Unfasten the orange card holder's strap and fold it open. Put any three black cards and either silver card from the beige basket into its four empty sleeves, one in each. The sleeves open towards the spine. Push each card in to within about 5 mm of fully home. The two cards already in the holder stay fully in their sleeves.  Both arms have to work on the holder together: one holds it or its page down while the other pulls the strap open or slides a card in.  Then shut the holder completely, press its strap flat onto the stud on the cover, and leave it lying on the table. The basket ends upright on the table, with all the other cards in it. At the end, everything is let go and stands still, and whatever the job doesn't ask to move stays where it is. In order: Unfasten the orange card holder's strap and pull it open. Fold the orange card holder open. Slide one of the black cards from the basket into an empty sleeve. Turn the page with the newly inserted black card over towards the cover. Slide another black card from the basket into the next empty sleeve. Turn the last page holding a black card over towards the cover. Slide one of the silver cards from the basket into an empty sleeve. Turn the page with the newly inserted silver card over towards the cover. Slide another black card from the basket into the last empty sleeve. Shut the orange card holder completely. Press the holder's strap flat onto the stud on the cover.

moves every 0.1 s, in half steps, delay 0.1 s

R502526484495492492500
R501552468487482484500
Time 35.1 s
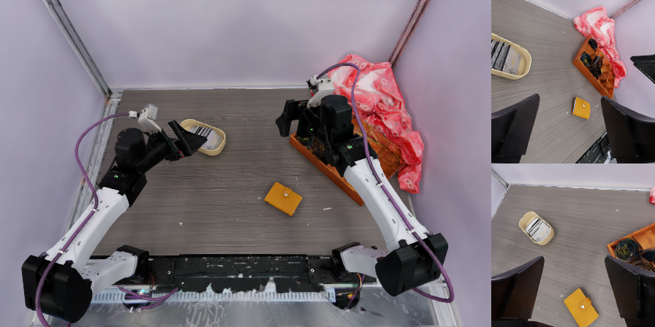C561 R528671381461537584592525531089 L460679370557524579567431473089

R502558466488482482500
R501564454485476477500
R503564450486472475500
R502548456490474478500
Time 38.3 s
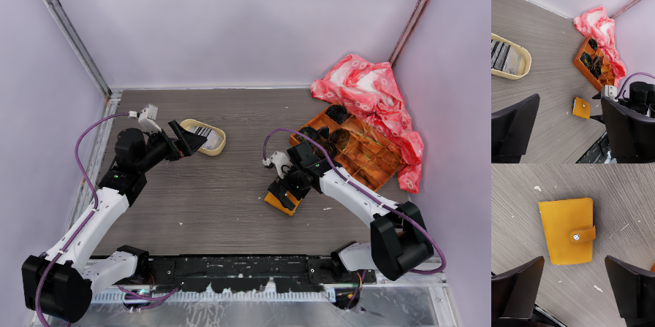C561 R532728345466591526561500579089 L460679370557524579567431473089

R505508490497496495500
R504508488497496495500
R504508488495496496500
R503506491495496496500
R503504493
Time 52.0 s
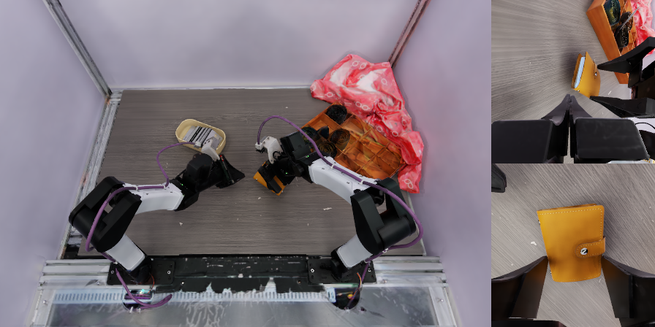C561 R520729362451581533560504580078 L495725363564546562566426486000

R474466493511458521490 L544490512503498491500
R474468493510462520490 L538490511503498491500
R476468492508466519490 L532492508503498491500
R476470492508470519490 L528494506503498493500
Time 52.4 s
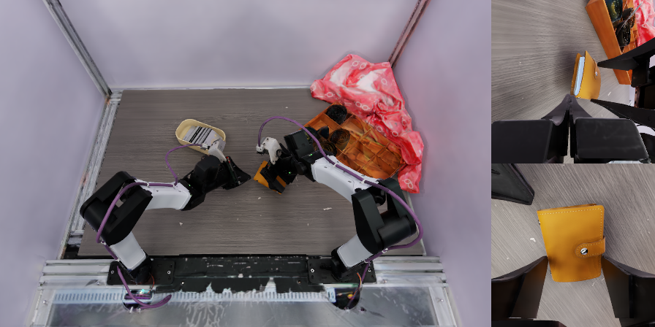C561 R520729362446579530551502586078 L499726363565545561565425486000

R477470491505472518490 L527494509503500493500
R477470491505474518490 L527490509503500493500
R480474491506460520490 L523488509505500492500
R481474493507448522490 L519486507505500492500
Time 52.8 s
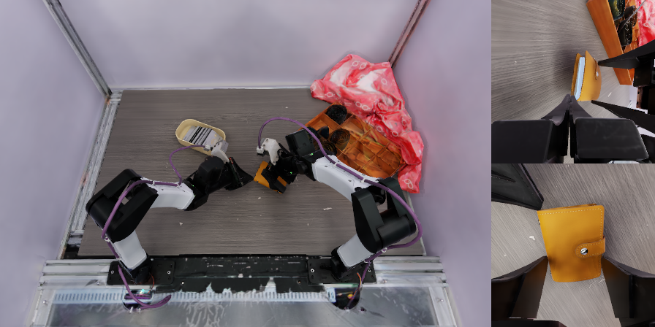C561 R520729362444578528545501589078 L501728363565546561565425487000

R480472491507452522490 L516484506506500494500
R475464495507462522490 L513484506504500495500
R468452495510472522490 L513484506504500495500
R466448498508478523490 L513484506504500495500
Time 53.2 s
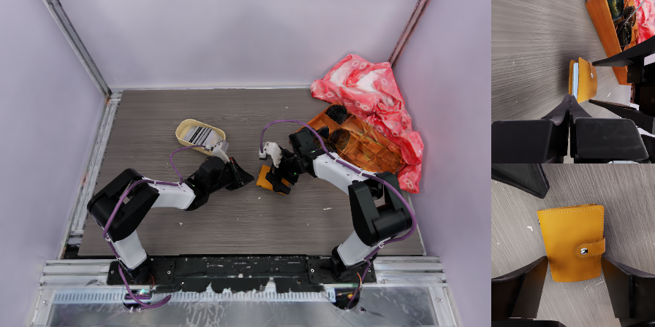C561 R521732362441578520534501594078 L501728363565545561564424487000

R468450499507480522490 L510486505
R468450499507482522490 L508492505
R471454500506484520490 L504498502
R477464494502488518490
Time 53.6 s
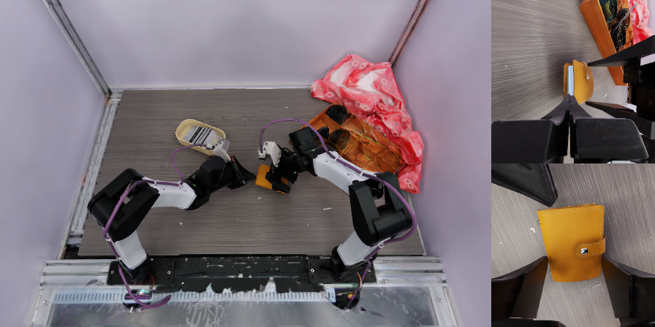C561 R520730363437575519529500596078 L503726364566542562563423486000

R482472490500492514490
R487478492500494512490
R488484493499496510490
R487488494500496507490 L496504498
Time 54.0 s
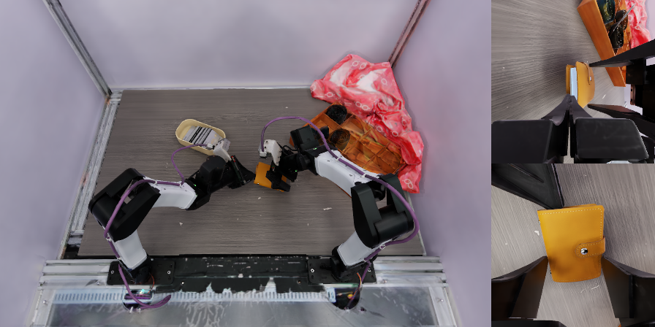C561 R519727363434573519528500596078 L503725364567541562561423485000

R487492494497496507490 L496506498
R487494494499498506490 L495508496
R491492497 L495508496
R491494501 L495508496
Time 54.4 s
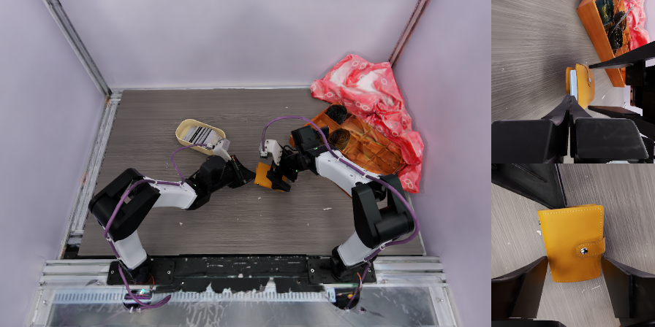C561 R519727362434573518527501596078 L503725364567541562562423485000

R491494501 L495506496
R493494500 L495508496
R493496500 L495506496
R493496500 L496506498
R493498500 L496506498
R494498502 L498504497
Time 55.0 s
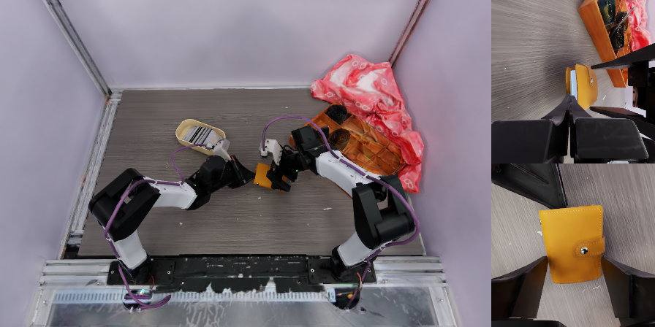C561 R519726362433572518527502596078 L503726364566542563562423486000

R495500503
R497500502
hold
hold
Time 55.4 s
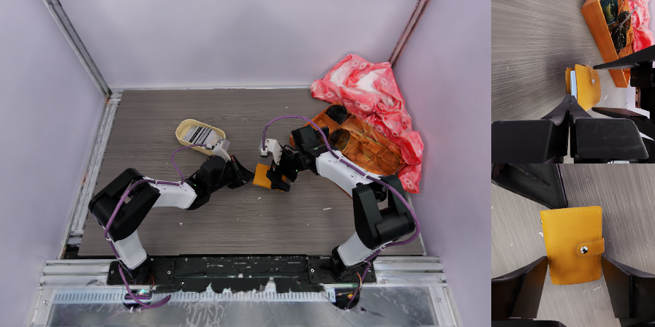C561 R518726362432571518527502596078 L502726365565543563563424486000

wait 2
L502498496
L502498496
L502498496
L503496498
L503496498
L503496498
L503496498
L483494504
L462494508
L444490513
R508504502 L435488514
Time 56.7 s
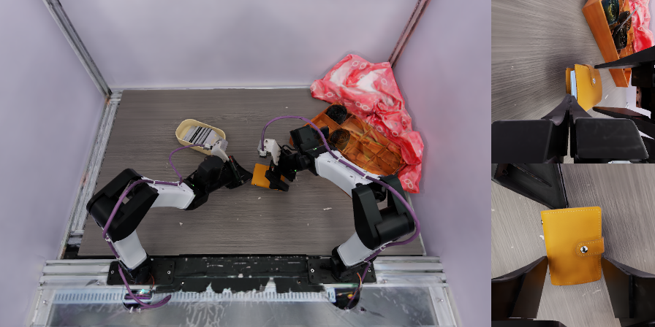C561 R515725362430569517525501597078 L500725364567542561562423486000

R517514501496520493490 L427488516
R521524499491538489490 L424486518
R518534495485552488490 L430474517
R518540498483560485490 L433466515
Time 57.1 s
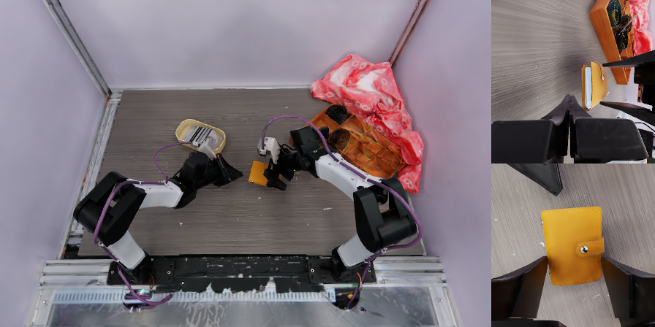C561 R514724362430567523532501595078 L489724366567543561562423487000

R517540504485566484490 L434468512
R523538509487566484490 L437476510
R526534511490556485490 L449486507
R530532514492558484490 L467496505
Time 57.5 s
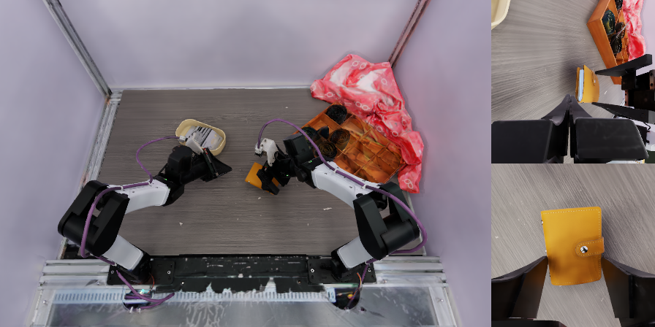C561 R513727361437570534553506585078 L481718368567541562561422486000

R529532515492562484490 L481502500
R527536509491566482490 L488504500
R529538508489570483490 L487502506
R531532511491572482490 L488498508
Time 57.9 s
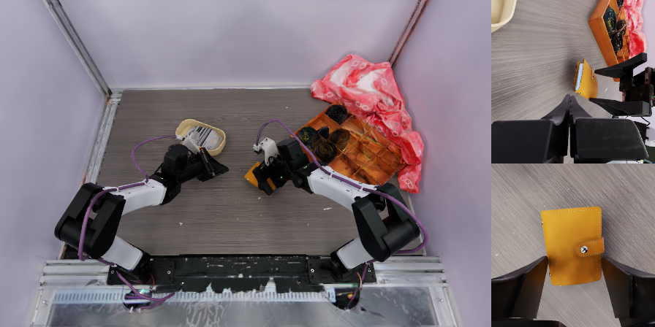C561 R511728361447573544570508571078 L480719367568542560561422486000

R535528513491574482490 L488498510
R536528512491576482490 L489498509
R536526512491576482490 L491496508
R538526514490576480490 L496496505
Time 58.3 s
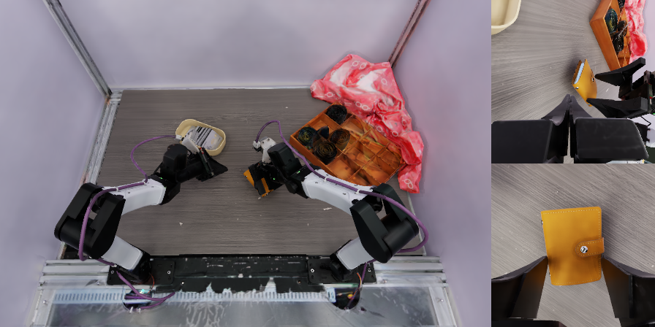C561 R510729360460574553586511550078 L479719368567543561562423486000

R539524515490576478490 L498498504
R539522515489576476490
R542522513491576475490
R546524508490576473490
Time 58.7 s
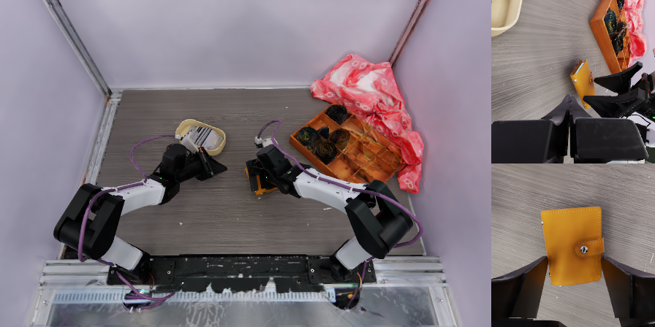C561 R508729361475578558596512524078 L479719368567542561562423485000

R549524506490576473490
R551524505490576470490
R553522504490576470490
R553522501492574469490
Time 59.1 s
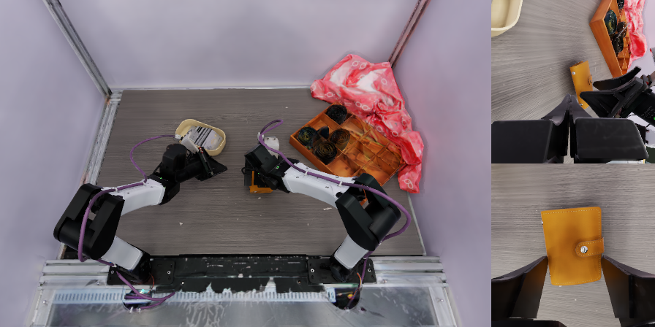C561 R507730361492582557599512495078 L479719368567542561562423486000

R558520498491574468490
R560524497495556467490
R563526497498540468490
R564530496500524467490
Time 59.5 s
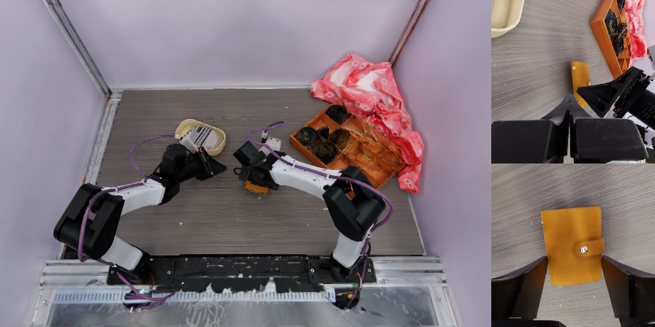C561 R506730361506585553595512471078 L478719368566542562562423486000

R561530499502516466490
R558528501502512466490
R559528500502512466490
R558526501502510466490
